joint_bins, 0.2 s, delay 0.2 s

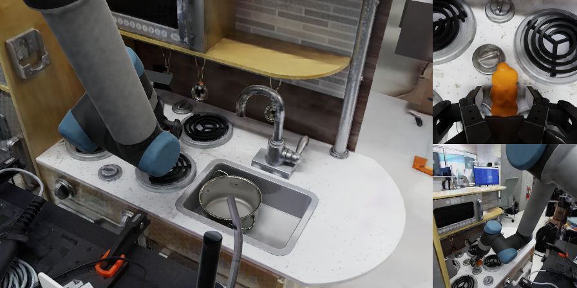R joints -186 -32 105 -188 -83 -16, 682 101 23, 43 9 -90, 20 -98 0, 60. Camera 21 -460 701, 66 40 -63, 52 -85 0

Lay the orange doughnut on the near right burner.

128 128 128 128 128 128 168
